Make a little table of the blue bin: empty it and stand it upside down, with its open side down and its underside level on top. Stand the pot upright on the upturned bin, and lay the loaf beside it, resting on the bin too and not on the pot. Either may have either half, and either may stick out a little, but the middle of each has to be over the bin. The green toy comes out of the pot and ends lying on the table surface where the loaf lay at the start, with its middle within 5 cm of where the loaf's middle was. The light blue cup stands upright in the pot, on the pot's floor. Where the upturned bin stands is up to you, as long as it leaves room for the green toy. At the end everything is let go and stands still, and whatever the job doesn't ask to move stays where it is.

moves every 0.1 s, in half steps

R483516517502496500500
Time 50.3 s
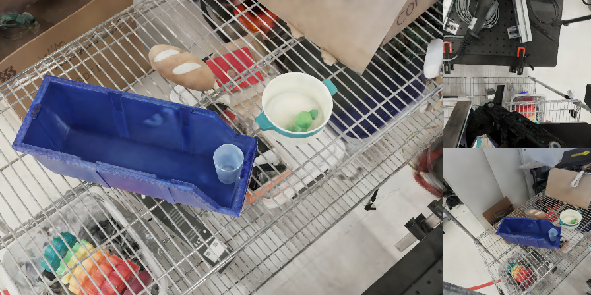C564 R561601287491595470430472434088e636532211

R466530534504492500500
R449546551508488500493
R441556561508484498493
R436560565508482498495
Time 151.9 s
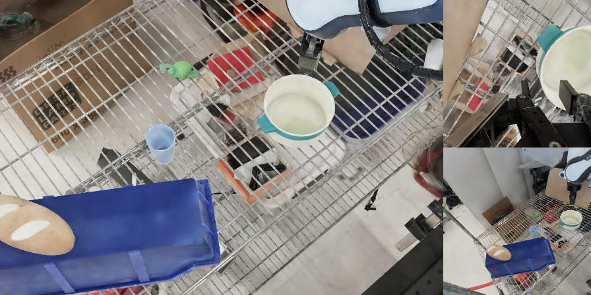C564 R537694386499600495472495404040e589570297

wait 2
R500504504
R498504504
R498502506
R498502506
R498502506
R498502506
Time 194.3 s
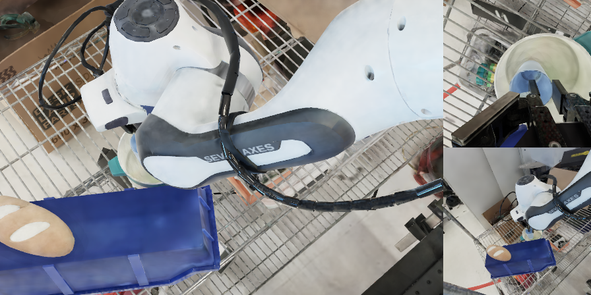C564 R470697348490599507593511465022e568579289

R535412484494502496500
R553444475492502494500
R558476471490502493500
R554500469490502495505
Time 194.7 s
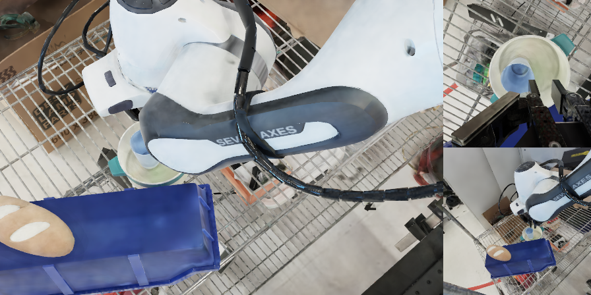C564 R476688347494600506593508465023e572570287

R546510472490502497505
R535510474490502497500
R525508479492502500500
R517504483494502502500
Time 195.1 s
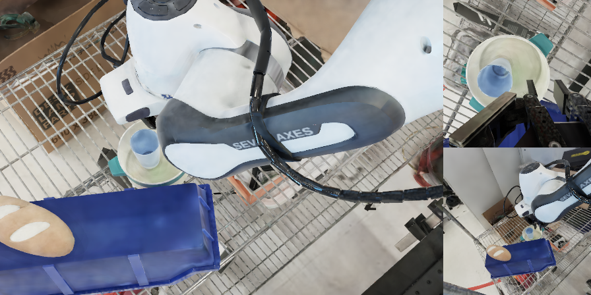C564 R482690344497600504593504464027e574568287

R515502485494502502500
R513502487494502504500
R511502489494502504500
R507500490496502504500
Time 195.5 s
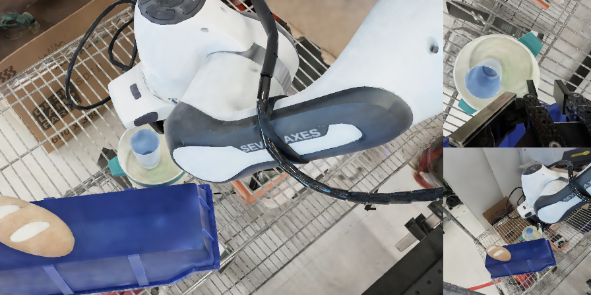C564 R486692343499600503593502464027e575567287

R500498492496500506500
R494496494496500506500
R492494496498500506500
R490494497498502506500
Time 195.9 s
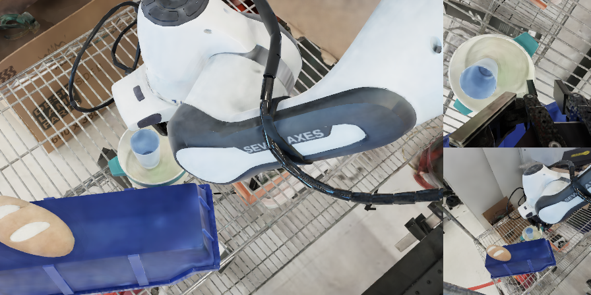C564 R486692342499600502593502464027e575566287

R490494497498502506500
R490496497498502506500
R494498498
hold
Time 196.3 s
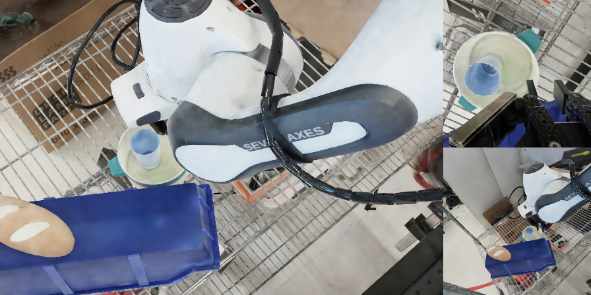C564 R485691342497600502593504463027e576566287

hold
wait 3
R496524502
R494550504
R494550504
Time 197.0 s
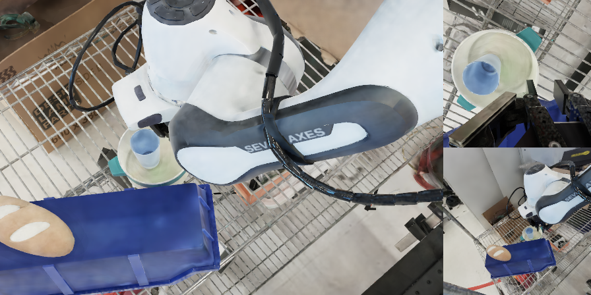C564 R485693341496600501593504463027e576567288

R492564508
R491566512
R489564515
R487560517
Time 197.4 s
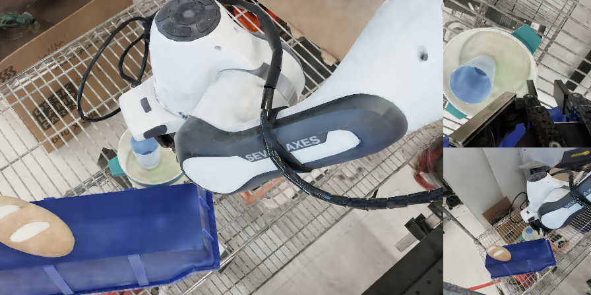C564 R486700340495600499593504463027e575570290

R485548519
R483542521506498496500
R483536521506498496500
R485536523506498496500
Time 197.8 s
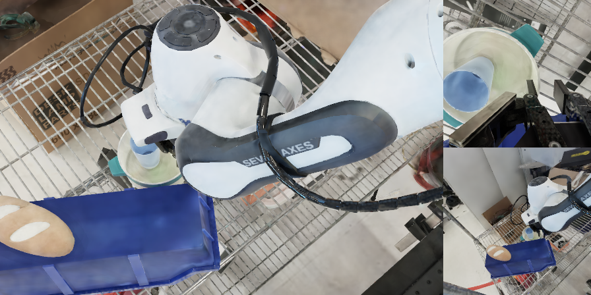C564 R486704340495600498593504462027e574573290

R485538521506498496500
R487540521506498496500
R487540521508496496500
R487534521508496496500
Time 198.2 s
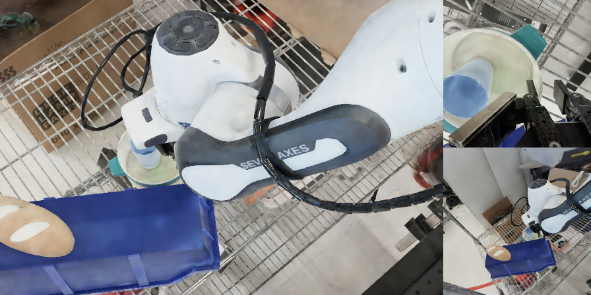C564 R485707340495600498593504463027e573575291

R487528521508496496500
R487522521508498496500
R489518521508498496500
R489518521506498496500
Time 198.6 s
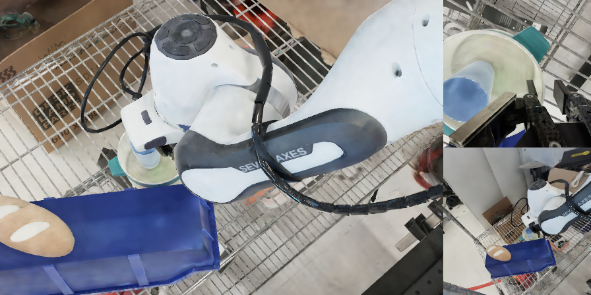C564 R485708341496600499593504464027e572576291

R489516517
R491514512
R498508508
R502502504
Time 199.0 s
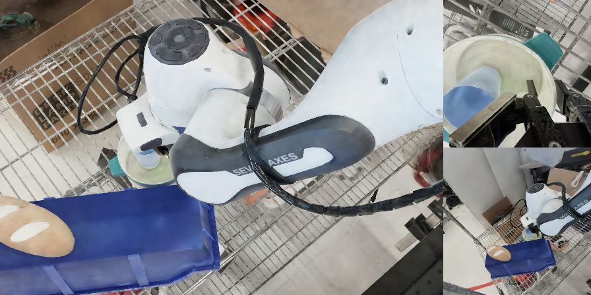C564 R483710343496600501594504465027e570579291

R504496500
R504494498
R506494496
R504494494
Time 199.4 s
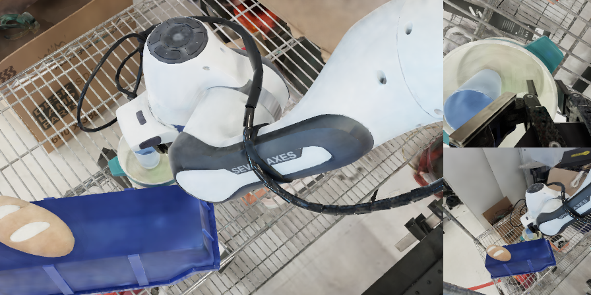C564 R483710343497600501593504464027e570579292

R504496494
R502496494
R502494496
R502494496
R502494496
R502494496
R502496496
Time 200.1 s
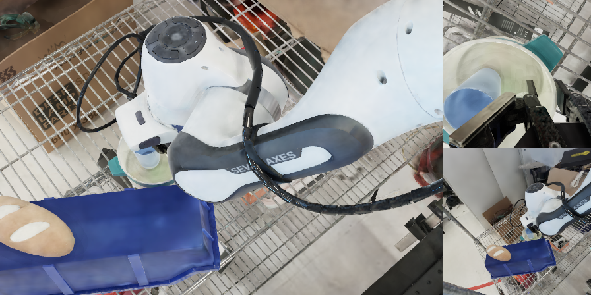C564 R483710343497600501593503464027e570579291

R504498496
R504500496
R504502496
R504500498
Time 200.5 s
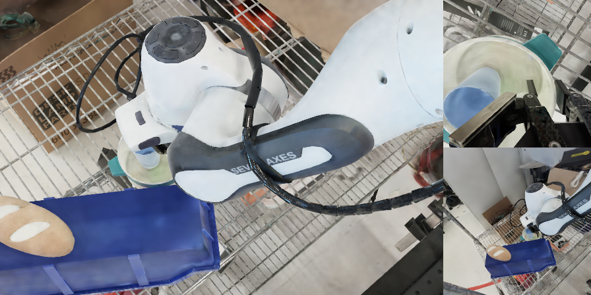C564 R483710343497600501593503464027e570579291

hold
hold
hold
hold
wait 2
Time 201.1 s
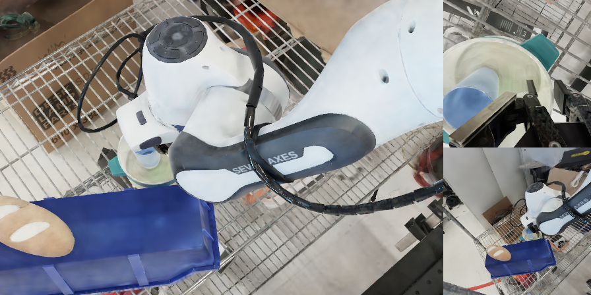C564 R484710343497600501593503464027e571578291

R498502500500500502473
R498502500500500502473
R498502498500500502476
R496500500500500502486
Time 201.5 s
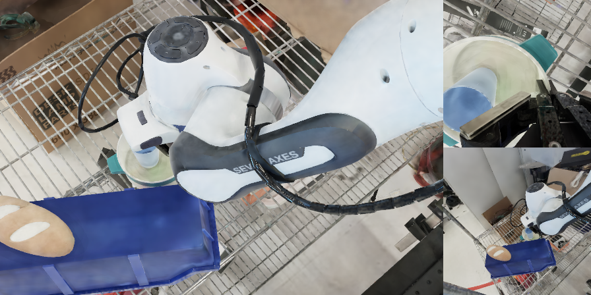C564 R484709343497600501593503464005e571578291

R498500500500500502495
R500504500
hold
hold
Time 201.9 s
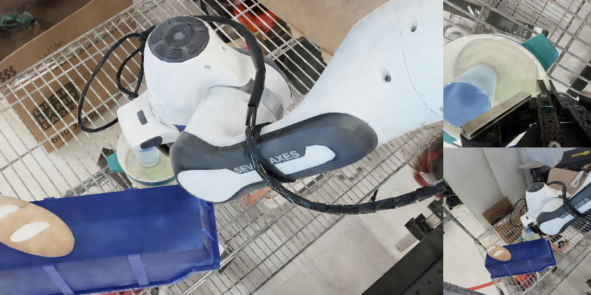C564 R484709343497600501593503464004e571578291

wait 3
R500490500
R500478500
R500456500
R500436498
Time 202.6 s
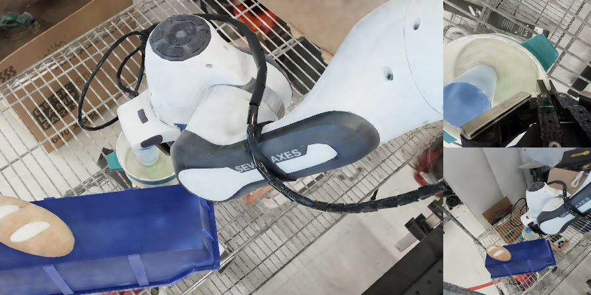C564 R484708343496600501593504463004e572577291

R500402498
R504376494
R508360492
R511352489
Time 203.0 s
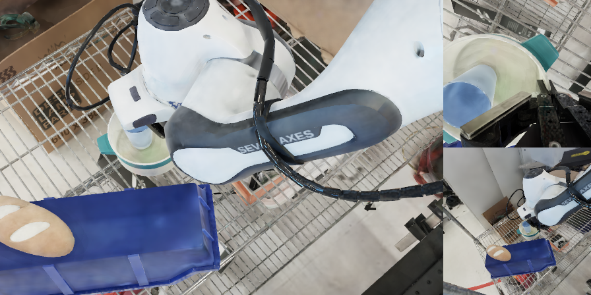C564 R482693344495600503593506463004e575570289

R513392487
R513432485
R511470485496496498496
R509492486494496498496
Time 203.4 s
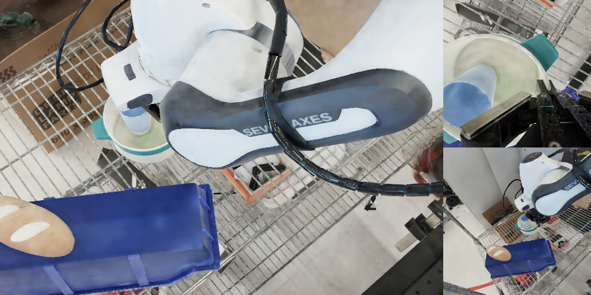C564 R484683344496600503593505463004e577563286

R505496488494496498496
R500492492
R498490496
R498488500
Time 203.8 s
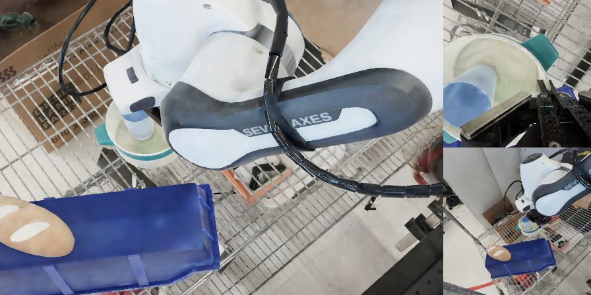C564 R484683342497600501593504464004e577563286

R498490502
R496492504
R496496504
R496500502
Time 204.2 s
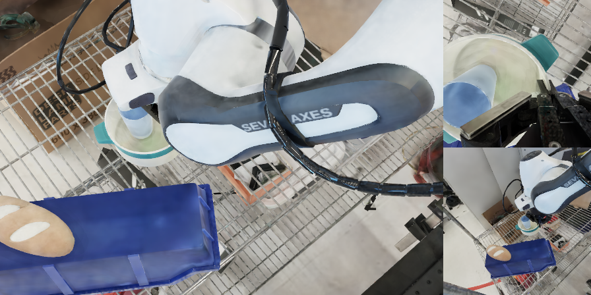C564 R484682342497600501593503464004e577562286

R496502502
R498504500
R498504500
R498504500
R498504500
R498504500
R498504500
R498504500
R498504500
R498504500
R496502502
R496502502
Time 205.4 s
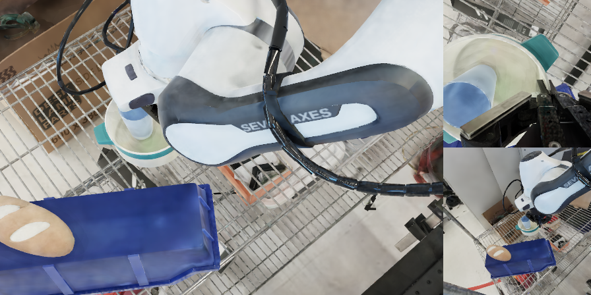C564 R484682342497600501593503464004e577563286

R496500502
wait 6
R502472498
R502442494
R506410466502498500496
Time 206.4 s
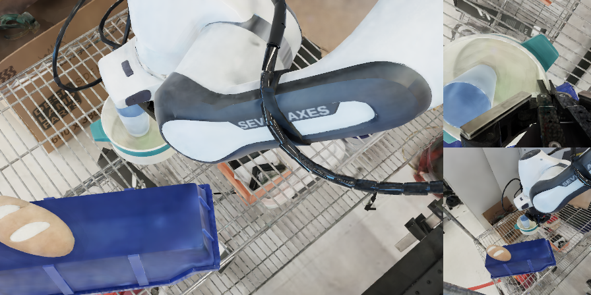C564 R483680343496600501593504464004e577562285

R512382437
R521402409500496498496
R534432392
R544466388500496496496
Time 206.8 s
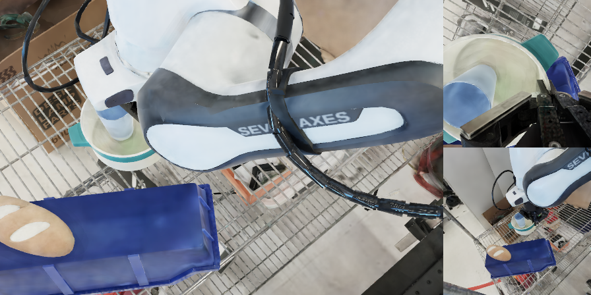C564 R480667333495600501594505467004e580554279

R548488386
R544496390
R538496394
R535506404504502500496
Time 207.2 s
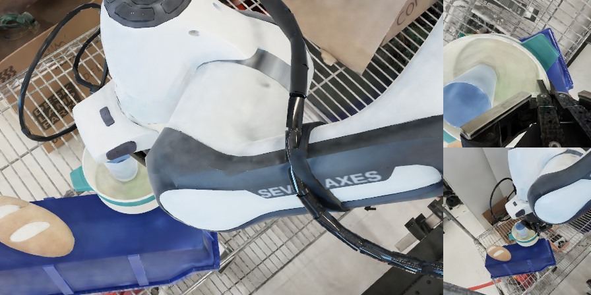C564 R483667317497600499595502469004e582548273

R535512418
R532516432
R527514449
R524516467
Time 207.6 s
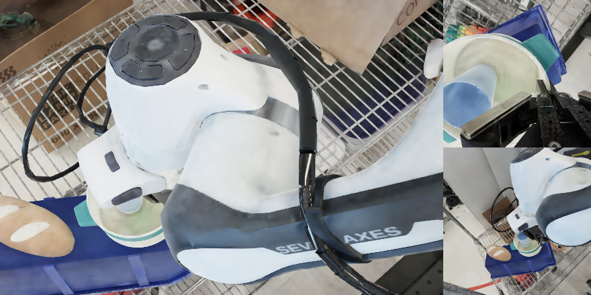C564 R484670308498600499595502469004e582546270

R521516483506502502496
R519518491506502502496
R516518497506502502496
R514518501506502502496
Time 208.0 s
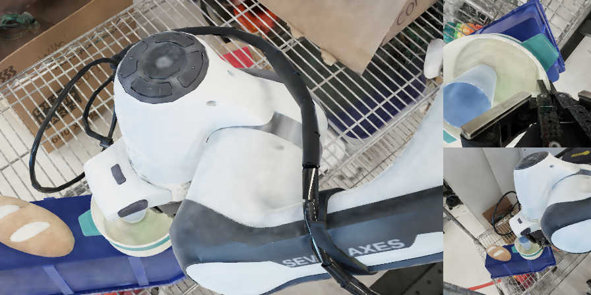C564 R486673306497600499595502469004e582546270

R512520501506502502496
R510522501506502502496
R508522500506502500496
R508516500508500500496
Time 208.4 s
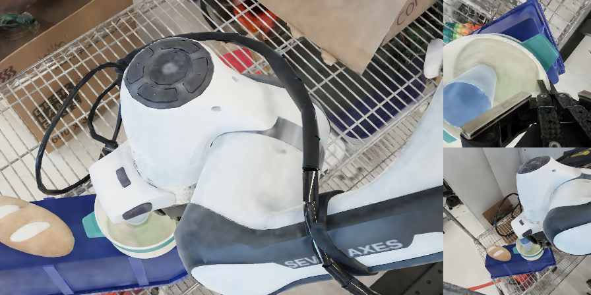C564 R486675306497600498595502469004e582546270

R506510502508500500496
R506506502506500502496
R506506502506502502496
R506506502506502502496
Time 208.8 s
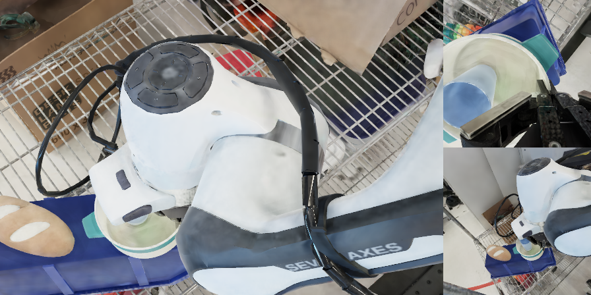C564 R486676306497600500595503469004e582546270

R508506500
R508504498
R510502499
R510502499
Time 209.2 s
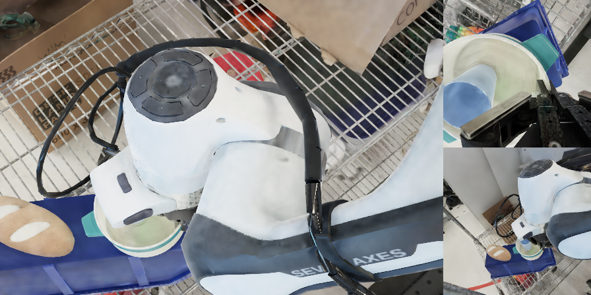C564 R486676306496600501595504468004e582546270

R510502499
R510500499
R510500499
R508500498
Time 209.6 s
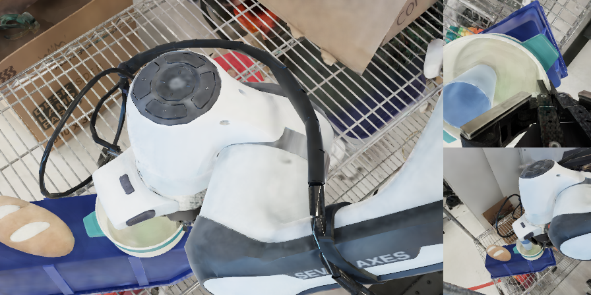C564 R486676306496600502595504468004e582546270

R506500498
R504500498
hold
hold
hold
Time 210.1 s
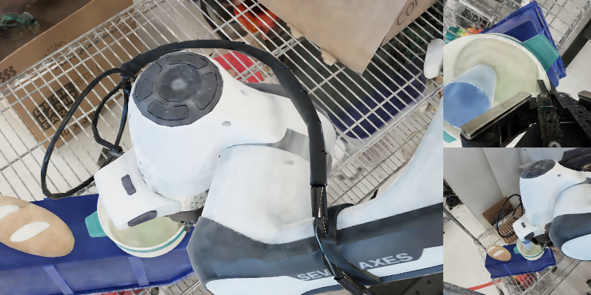C564 R487676306496600502595504468004e582546270

R498500500500500498521
R496500500500500498521
R494474500500500498519
R490446501500498500509
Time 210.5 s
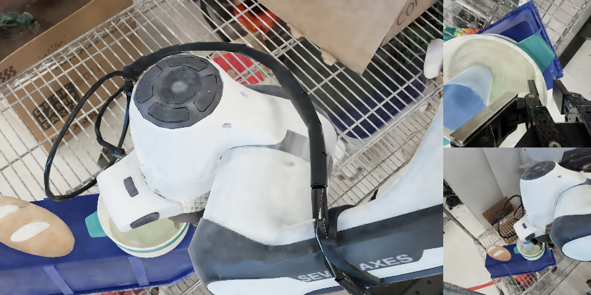C564 R488676306497600502595503468025e583545269

R488404503
R486368501
R507362524498498504528
R529372548498496504528
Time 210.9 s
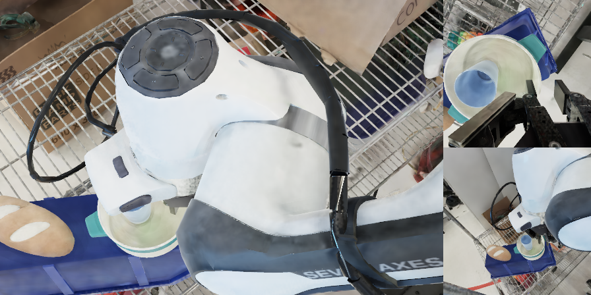C564 R489662308498600504594503467033e586541264

R539408556496496504540
R535442550494496504540
R524468533494494504540
R513480519494494504531
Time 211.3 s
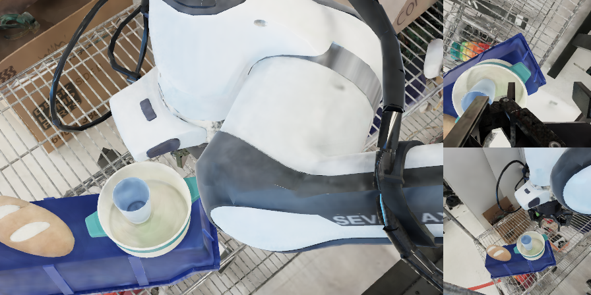C564 R495654316498600504594503466072e591537261

R505484510494492504521
R504482506494492504512
R504480506494494504500
R504478508494494504500
